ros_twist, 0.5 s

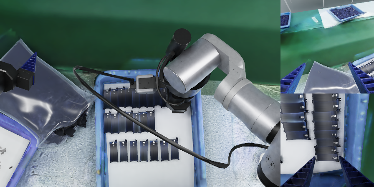R 422 -43 24, -1 18 -98, 100 8 0, 59. L 445 309 265, 80 -24 -55, -28 -96 1, 103. Camera 134 24 1156, 25 1 -97, 5 -100 0

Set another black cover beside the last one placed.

right_twist: {linear: {x: -0.102, y: -0.008, z: 0.039}, angular: {x: 0.00, y: 0.00, z: -0.01}}
right_gripper: {position: 0.056}
left_twist: {linear: {x: 0.000, y: 0.000, z: 0.000}, angular: {x: 0.00, y: 0.00, z: 0.00}}
left_gripper: {position: 0.103}
